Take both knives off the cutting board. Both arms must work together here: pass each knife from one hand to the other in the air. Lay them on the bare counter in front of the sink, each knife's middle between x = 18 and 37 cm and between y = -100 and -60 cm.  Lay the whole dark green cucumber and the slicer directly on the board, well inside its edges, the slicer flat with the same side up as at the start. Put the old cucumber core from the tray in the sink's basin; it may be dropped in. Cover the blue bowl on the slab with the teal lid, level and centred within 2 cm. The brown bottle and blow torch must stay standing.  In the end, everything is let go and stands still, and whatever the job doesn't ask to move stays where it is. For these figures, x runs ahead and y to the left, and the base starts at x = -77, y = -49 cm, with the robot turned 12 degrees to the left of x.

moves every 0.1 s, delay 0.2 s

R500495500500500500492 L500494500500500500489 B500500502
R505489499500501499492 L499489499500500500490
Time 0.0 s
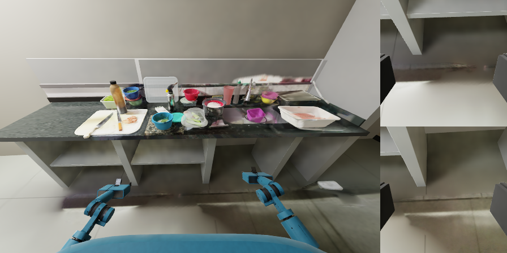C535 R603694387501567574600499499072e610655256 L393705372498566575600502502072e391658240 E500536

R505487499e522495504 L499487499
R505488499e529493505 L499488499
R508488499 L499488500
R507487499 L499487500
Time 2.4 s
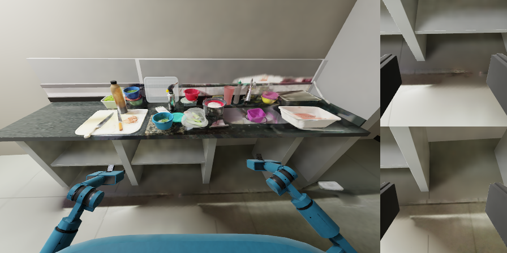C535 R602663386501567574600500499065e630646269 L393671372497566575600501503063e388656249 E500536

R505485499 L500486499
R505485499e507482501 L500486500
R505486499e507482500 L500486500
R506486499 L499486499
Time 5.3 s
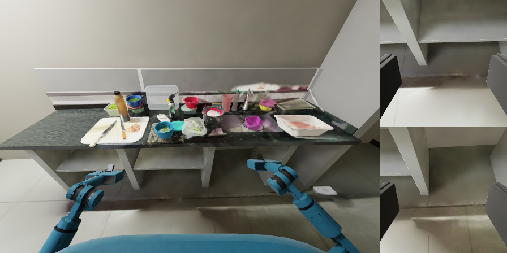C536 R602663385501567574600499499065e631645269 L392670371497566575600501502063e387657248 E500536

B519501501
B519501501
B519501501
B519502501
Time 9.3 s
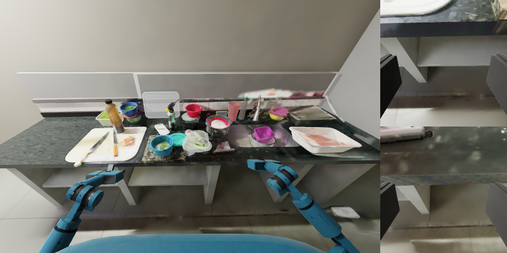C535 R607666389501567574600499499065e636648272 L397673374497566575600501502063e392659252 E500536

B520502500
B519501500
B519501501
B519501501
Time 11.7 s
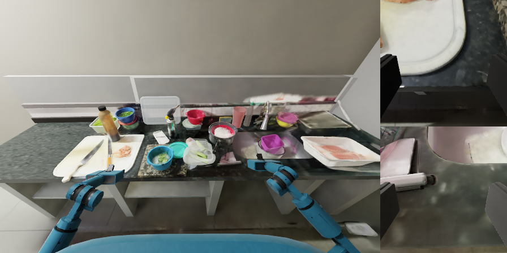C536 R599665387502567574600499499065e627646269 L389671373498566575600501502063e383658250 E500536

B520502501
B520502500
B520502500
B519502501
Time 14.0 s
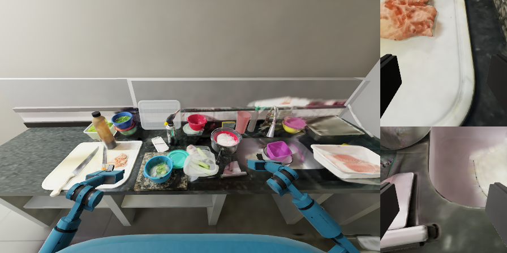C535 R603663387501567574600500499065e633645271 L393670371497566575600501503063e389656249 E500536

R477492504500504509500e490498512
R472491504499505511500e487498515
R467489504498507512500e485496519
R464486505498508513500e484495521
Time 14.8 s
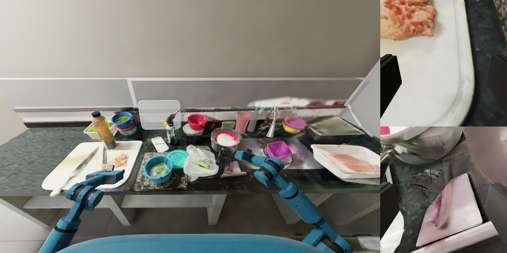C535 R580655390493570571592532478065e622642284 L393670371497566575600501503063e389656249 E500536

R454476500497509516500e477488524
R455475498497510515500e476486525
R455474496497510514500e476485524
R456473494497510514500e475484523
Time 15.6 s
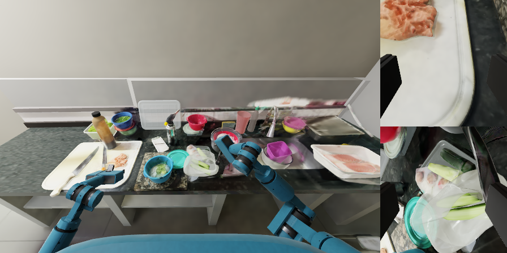C535 R543635386483572567557563447065e602631303 L393670371497566575600501503063e389656249 E500536

R467474489498509510500e478481516
R471476489498509509500e478480515
R473477489499508508500e480482512
R477479488499508507500e482483511
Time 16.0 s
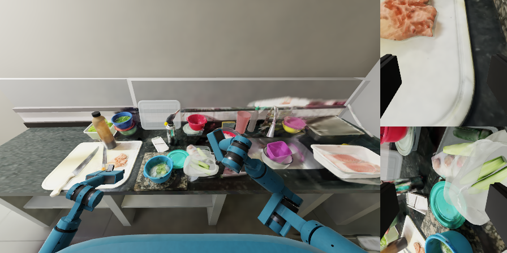C535 R529625381482572567536568437065e592623311 L393670371497566575600501503063e389656249 E500536

R480481489499507507500e484484509
R483484491499506506500e486486507
R486487492500505504500e488488506
R489489493500504503500e491490504
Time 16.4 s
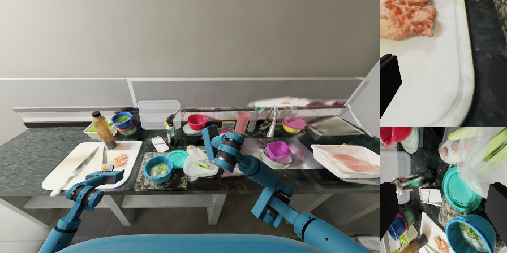C535 R520617376482572568520570431065e585616315 L393670371497566575600501503063e389656249 E500536

R493492495500503503500e494493503
R496495497e497496501
R498498499e498498501
hold
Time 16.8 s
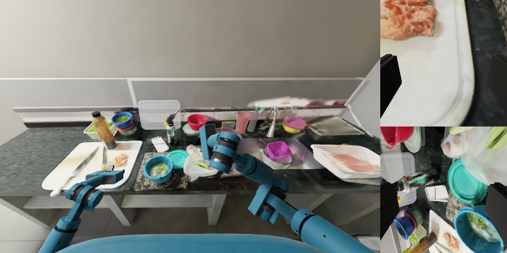C535 R516613373483571569513571430065e581613316 L393670371497566575600501503063e388656249 E500536

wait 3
L494500501499500501500e498499502
L479503501497499503500e495497506
L460505501495498505500e492496510
L444506500493497507500e488494514
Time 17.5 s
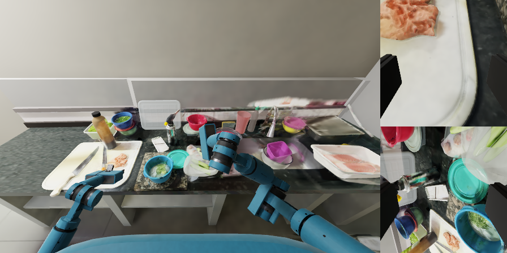C535 R516612373483571569513571430065e581613317 L391670371496567574600503503063e388656250 E500536

L432504498491497507500e485492518
L424501494490497506500e484490521
L422497490491497504500e483489521
L425494485491497501500e483488521
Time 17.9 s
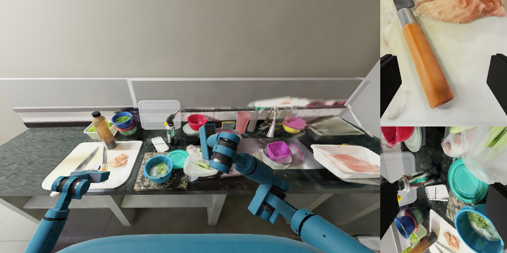C535 R516612373483571569513571430065e581613317 L365674370487575564599513505063e382653255 E500536

L432491482493498498500e484486522
L442487482496500495500e485486521
L452485482498501494500e486486520
L462483484501502493500e487486518
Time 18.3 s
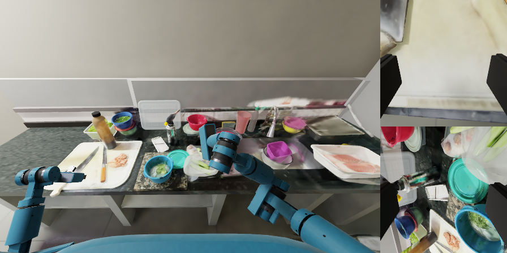C535 R516612373483571569513571430065e581613317 L335672362486583554599514505063e375648264 E500536

L471483487503503493500e489488516
L480485491504503494500e492489513
L487488494503502495500e494492510
L493492496502501497500e497495506
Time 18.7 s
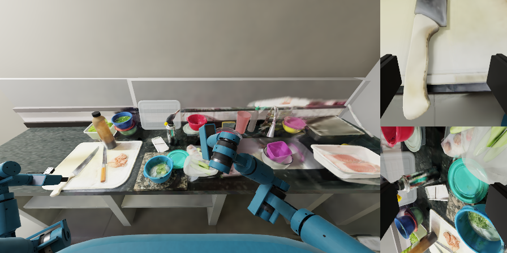C535 R516612373483571569513571430065e581613317 L320666355497583555600504500063e370643271 E500536

L497496499e500498502
hold
hold
hold
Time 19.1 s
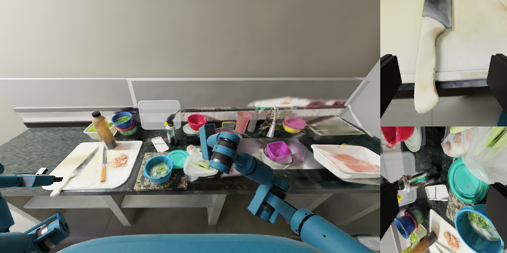C535 R516612373483571569513571430065e581613317 L317664353501582557600500498063e369642273 E500536

hold
L497512502500501500500e499501496
L490540504500504500500e495504486
L484560501500506500500e491504479
L486551495499503500500e492503483
L494522495e496501492
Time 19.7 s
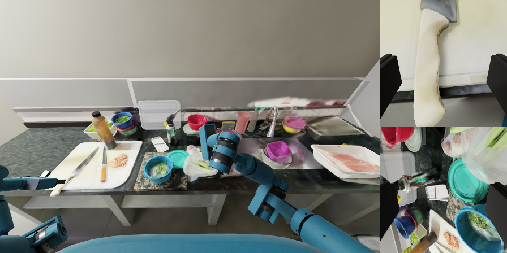C535 R516612373483571569513571430065e581613317 L315675355504581558600500493063e368642271 E500536

L500503498
hold
hold
hold
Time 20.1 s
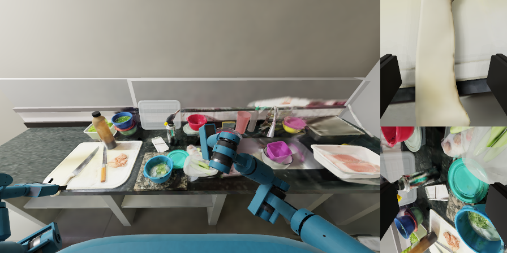C535 R515612373483571569513571430065e581613317 L312684354504582557600500492063e366643266 E500536

hold
L500500500500500500460
L500500500500500500460
L500499500500500500460
L500500500500500500463
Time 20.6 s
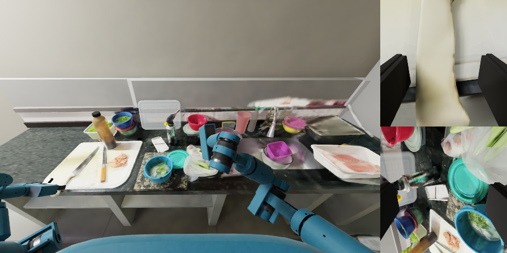C535 R515612373483571569513571430065e581613317 L312684354504582557600500492043e366643266 E500536

L500500500500500500463
L500499500500500500463
hold
hold
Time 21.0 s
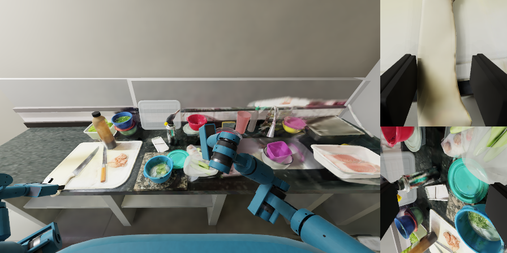C535 R515612373483571569513571430065e581613317 L312684354504582557600500492037e365642267 E500536

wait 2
L497477510503500499490e493494506
L493418530512499498490e481482519
L492359540522498497490e470469529
L498335530525499498490e465461531
L504351512521501501490e467460527
L504405500513502502490e478471517
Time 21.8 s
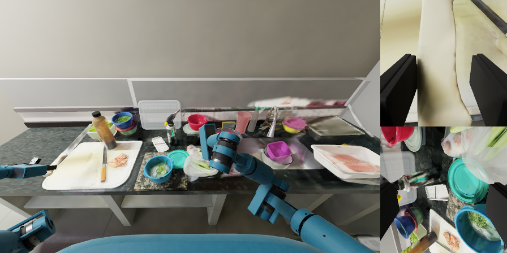C535 R515612373483571569513571430065e581613317 L311642365507567574600497493037e357635274 E500536

L501463499505501501490e491488506
L500493500
hold
hold
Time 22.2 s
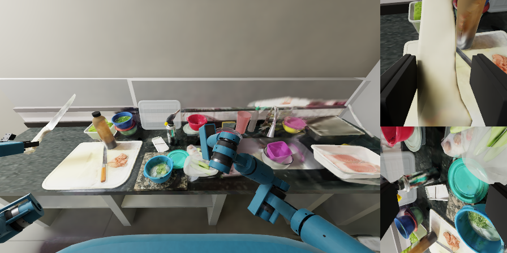C535 R515612373483571569513571430065e581613317 L312609366507555583600500492037e349625281 E500536

hold
L506501504500502501490e502500503
L522504514499507506490e509501509
L543507527499515511490e517501517
L563508537500522515490e524501524
L579504541501526519490e531500529
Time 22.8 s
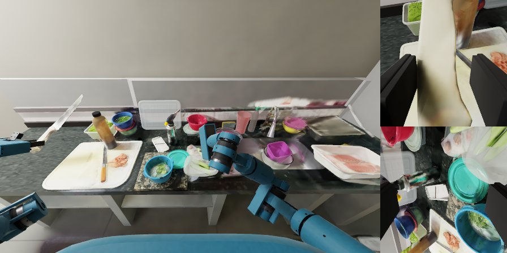C535 R515612373483571569513571430065e581612317 L319610371510556582598506483037e352625284 E500536

L591498542503529521490e536497533
L598490540506531522490e539494533
L599483534509531522490e539492532
L594479526510528521490e538490528
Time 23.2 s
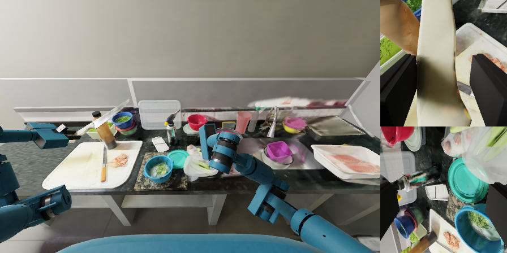C535 R515612373483571569513571430065e581612317 L354611389526560576576535446037e365624296 E500536

L582478518510524518490e534490524
L563481511508519513490e526490518
L537488506505511508490e515494510
L513495502502504503490e505498503
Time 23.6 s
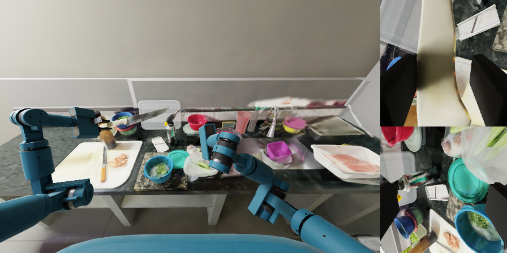C535 R516612373483571569513571430065e581612317 L392603400538559571535562430037e379621307 E500536

L502499500
hold
hold
hold
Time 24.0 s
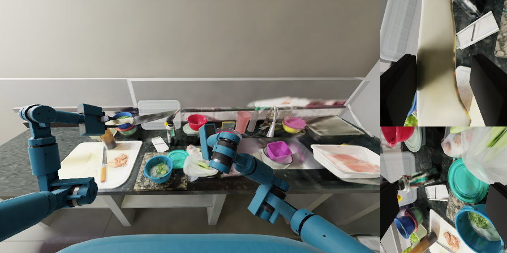C535 R515612373483571569513571430065e581612317 L398601401539559571527566430037e383620310 E500536

L504502501e502501499
L517509503499500501490e507504498
L534518504497501502490e513508497
L550526504497502502490e519512496
L564530503498503502490e524515493
L576533498498504502490e528517492
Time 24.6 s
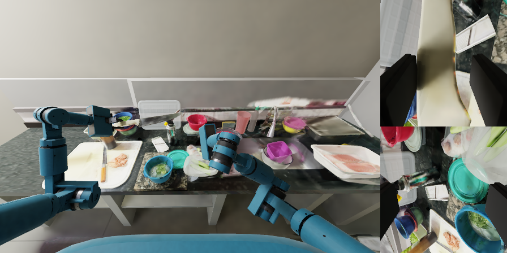C535 R515612373483571569513571430065e581612317 L408606403539561569526565428037e387622309 E500536

L587531492499505502490e532517490
L594527485501506501490e535517488
L598521477502507500490e535516486
L598515471503508498490e535514486
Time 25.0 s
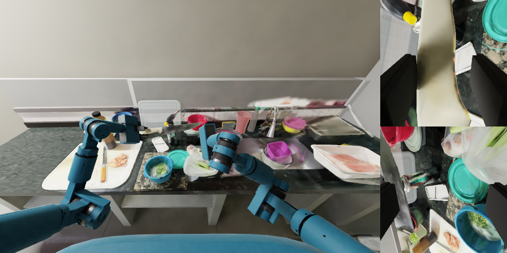C535 R515612373483571569513571430065e581612317 L442619402541563566520565427037e399629305 E500536

L592507467505509496490e533513484
L581502464504508496490e529510485
L567497466503507496490e525507488
L550495473503506496490e519505490
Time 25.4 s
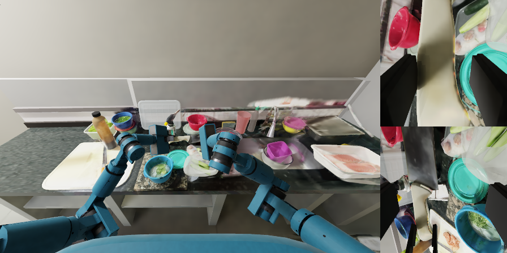C535 R515612373483571569513571430065e581612317 L483624390550557565514569429037e413635300 E500536

L529497483502503497490e510503494
L510499493e503501498
L502500499
hold
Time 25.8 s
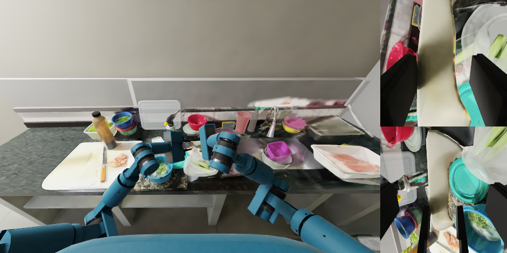C535 R515612373483571569513571430065e581612317 L501623380557552563513571430037e420637296 E500536

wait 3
R498506506e503501500
R495521520e509503499
R495532529500500499500e513505499
R500528523e510504499
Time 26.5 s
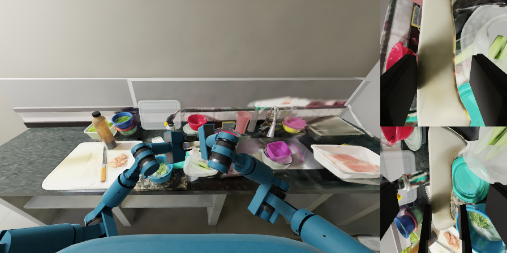C535 R514614375482570569513571431065e581613317 L502623380557552563513571430037e420637296 E500536

R502512510e504502499
R501502502
hold
hold
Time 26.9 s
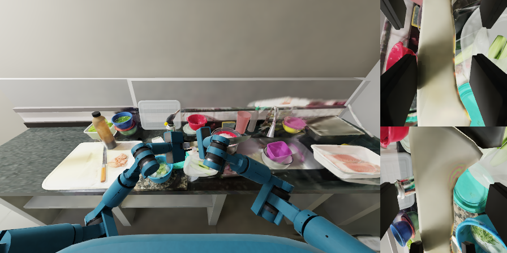C535 R513623383483571569513571431065e585614316 L502623380557552563513571430037e420637296 E500536

hold
R500500500500499499460
R500500500500499499460
R500499500500500500460
R500500500500500500461
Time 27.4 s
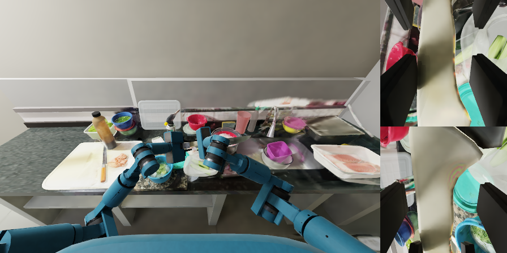C535 R513623383483571569514571431045e585614316 L502623380557552563513571430037e420637296 E500536

R500500500500500500461
R500499500500500500462
hold
hold
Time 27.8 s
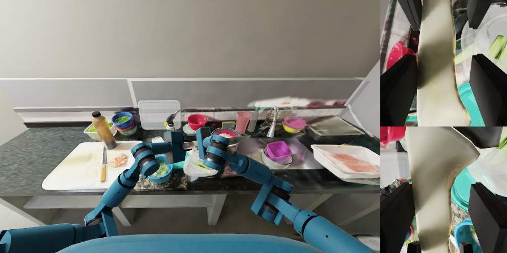C535 R513623383483571568514570431039e585614316 L502623380557552563513571430037e420637296 E500536

hold
hold
L500499500500500500521
L500499500500500500521
L500499500500500500517
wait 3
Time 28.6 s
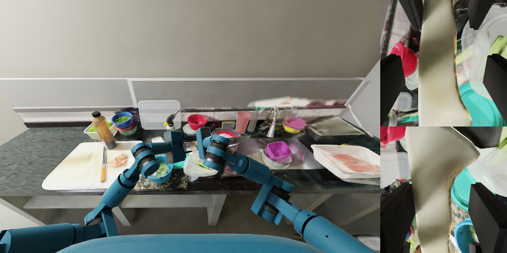C535 R513623383483571568514570430039e585614316 L502622380557552563513571430057e420637296 E500536

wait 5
L497492491e498498502
L490477474e495497505
L489475472e494496506
L495488487e497498503
L499498498
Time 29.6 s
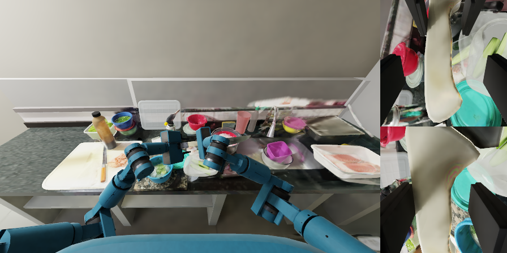C535 R513623383483571568514570430039e585614316 L499616374557552563513570430058e419637297 E500536

hold
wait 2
R505500503e501500500
R519502512499503498490e505501500
R538504524497506497490e509500501
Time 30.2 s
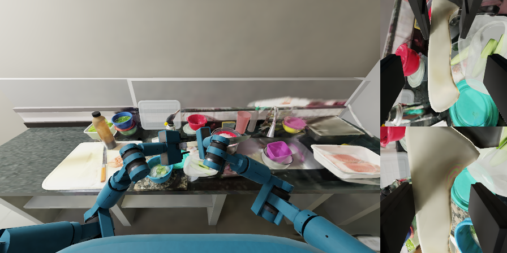C535 R513623383483571568514571431039e585614316 L498614372558552563513571430058e419636298 E500536

R555506532495507496490e514502501
R573511535493509495490e518502501
R587517533490510495490e522503500
R598525528488510496490e524504499
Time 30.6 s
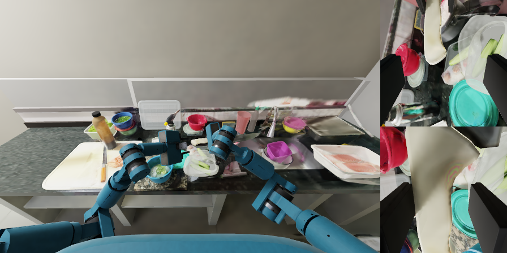C535 R532626394493575565512566426039e590615316 L498614372558552563513571430058e419636298 E500536

R603531519486510497490e526505498
R605538507483508498490e526504498
R602544496482506501490e527505496
R594547484482505504490e526505495
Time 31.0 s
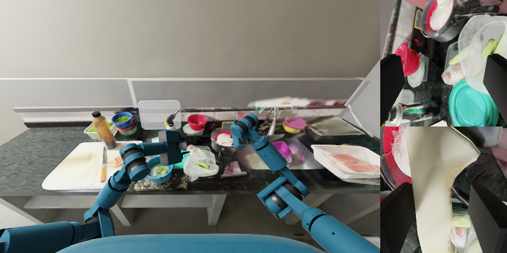C535 R575638406507587549506549413039e600617316 L498614372558552563513571430058e419636298 E500536

R583549474482503506490e524505495
R568549468483501508490e523504495
R554546465484500510490e521503495
R541540465487498511490e518502495
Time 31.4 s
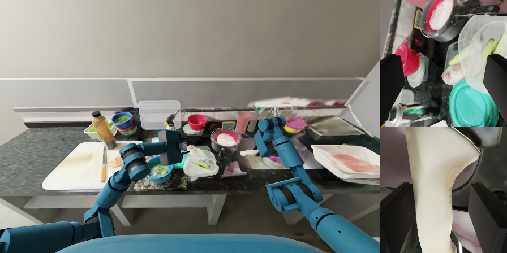C535 R614660398503597523500523403039e611620314 L498614372558552563513571430058e419636298 E500536

R529534467490498511490e515503495
R519527472492498509490e512502496
R511519480495498507490e508501497
R506510489497499505490e505500499
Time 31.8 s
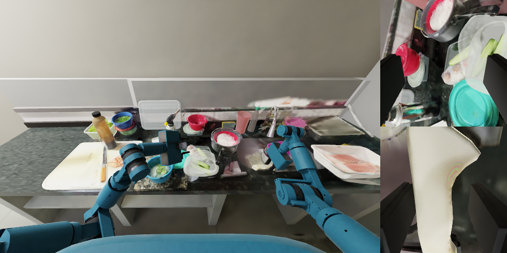C535 R631676384488599504501504400039e618621312 L499614372558552563513571430058e419636298 E500536

R502503496e502499500
hold
hold
hold
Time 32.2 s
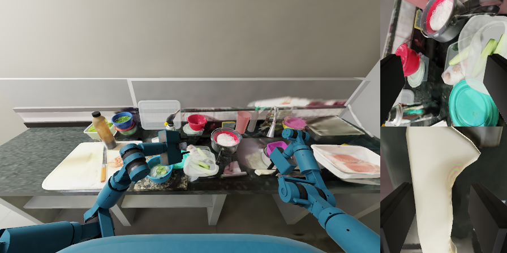C535 R634681380482598499503500400039e620621312 L498614372558552563513571430058e419636298 E500536

hold
R500506501e499501499
R500519501e500504496
R500521499e500505495
R500510498e500503497
hold
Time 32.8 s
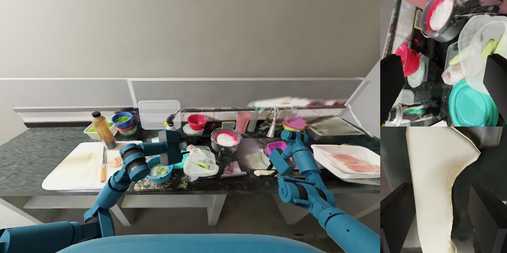C535 R634685380482598500503500400039e620622311 L498614372558552563513571430058e419636298 E500536

hold
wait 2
R500500500500500500524
R500500500500500500524
R500500500500500499518
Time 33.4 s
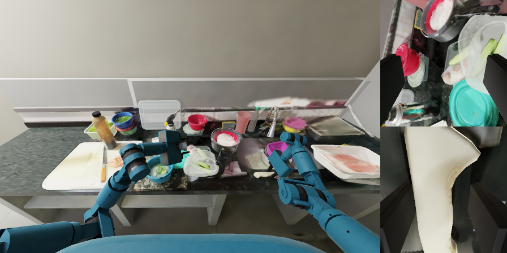C535 R634687379482598499503500400041e620623311 L498614372558552563513571430058e419636298 E500536

hold
hold
hold
hold
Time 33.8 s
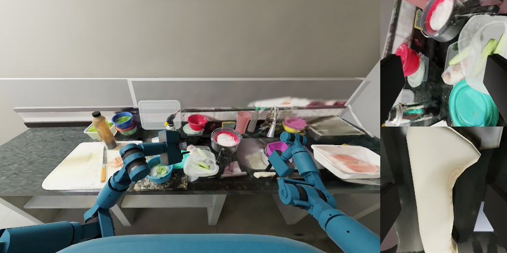C535 R634687380483599499503500400062e621622311 L498614372558552563513571430058e419636298 E500536

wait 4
R501483500e503496502
R501455500e508489506
R501451500e509487506
R502476501e505493503
R501496501
hold
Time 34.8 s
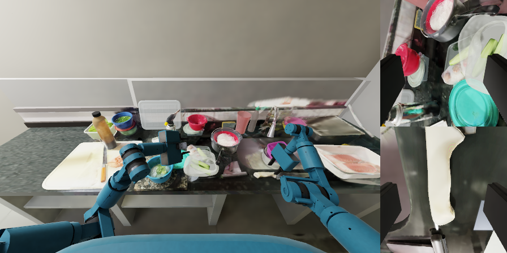C535 R634672380483599500503500400062e622619313 L498614372558552563513571430058e419636298 E500536

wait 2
R498497502e499499501
R490490509502501497500e494499502
R479480519505502492500e486500503
R465472526508501489500e479500505
R450463529512500488500e473500505
